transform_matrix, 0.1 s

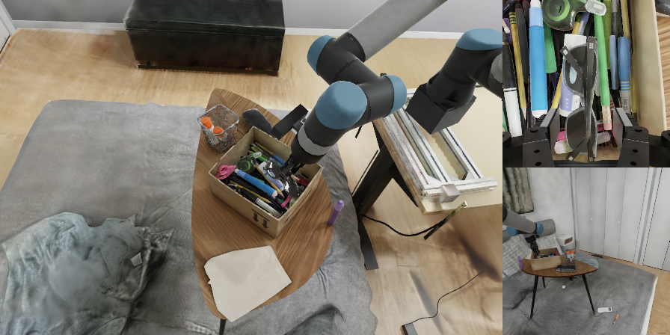R 720 118 126, 10 -25 -96, -93 -38 0, 45. Camera 1004 483 783, -24 -51 -82, -90 43 0
matrix: 0.364 -0.926 0.100 0.720 -0.893 -0.377 -0.246 0.118 0.265 0.000 -0.964 0.126; gripper: 0.045

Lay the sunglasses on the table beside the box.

matrix: 0.369 -0.924 0.102 0.722 -0.891 -0.383 -0.245 0.113 0.265 0.000 -0.964 0.110; gripper: 0.030
